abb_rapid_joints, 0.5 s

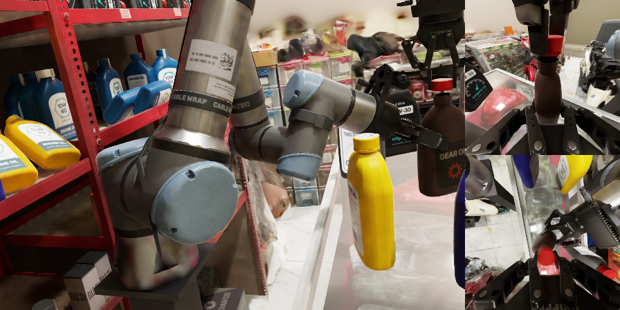R joints -32 -81 -113 -77 90 -115, 328 -110 229, -1 0 -100, 13 99 0, 39. L joints -122 -118 -142 47 66 14, 318 -94 115, 43 -75 -50, -87 -50 0, 50. Camera -555 -6 380, 89 35 -28, 32 -93 -16
T_ROB_R: MoveAbsJ [-31.9,-80.8,-113.0,-76.5,90.1,-114.5], vmax, fine, tool0;
T_ROB_R: g_MoveTo 38.5;
T_ROB_L: MoveAbsJ [-122.1,-117.7,-142.3,46.9,66.0,14.4], vmax, fine, tool0;
T_ROB_L: g_MoveTo 49.7;

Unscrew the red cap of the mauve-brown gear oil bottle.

T_ROB_R: MoveAbsJ [-33.4,-80.7,-112.0,-76.8,93.0,-109.6], vmax, fine, tool0;
T_ROB_R: g_MoveTo 23.9;
T_ROB_L: MoveAbsJ [-122.1,-118.6,-142.3,47.8,66.0,14.4], vmax, fine, tool0;
T_ROB_L: g_MoveTo 84.0;
